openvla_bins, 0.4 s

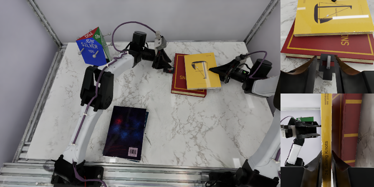R 355 -117 774, -73 -48 48, 21 51 83, 14. L 150 -153 792, 99 15 7, -10 87 -49, 32. Camera 704, -5 -48 -87

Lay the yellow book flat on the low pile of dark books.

128 125 124 126 124 132 1 128 128 128 128 128 128 94
